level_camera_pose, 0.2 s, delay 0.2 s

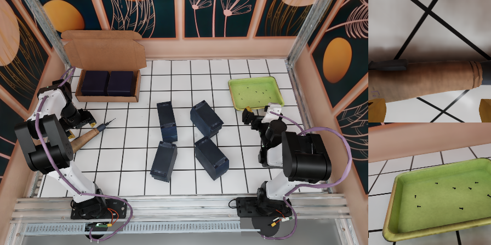R 311 838 537, -3 19 98, 99 15 0, 93. L -418 868 458, 0 100 -2, 80 1 60, 71. Camera 939, 0 87 49, 100 0 0
R578710384497519598599515500093 L396717365500600498580501560071

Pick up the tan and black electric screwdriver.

L396709364503600500490501599072
